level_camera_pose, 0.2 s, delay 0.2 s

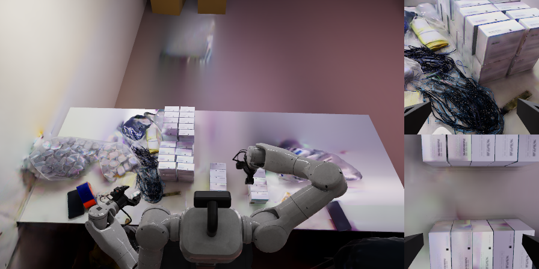R 262 1181 528, -7 100 7, 3 -6 100, 89. L -354 1210 442, 36 59 72, 91 -6 -40, 90. Camera 1439, 1 83 56, 100 -1 0
R565795382493600507503494600089 L411802361536559572591494460090

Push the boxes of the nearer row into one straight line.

R563780384490599511504489599090
